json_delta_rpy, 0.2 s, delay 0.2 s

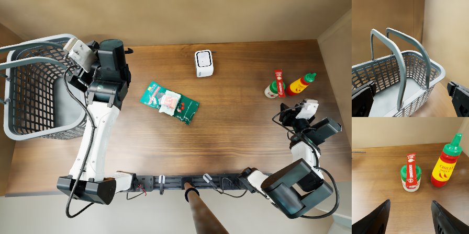R 310 -461 151, 90 -7 -44, -8 -100 -1, 61. L 381 355 414, 42 90 -14, 91 -42 3, 99. Camera 43 34 905, 29 1 -96, -2 -100 -2

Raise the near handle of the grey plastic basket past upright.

{"done": true}
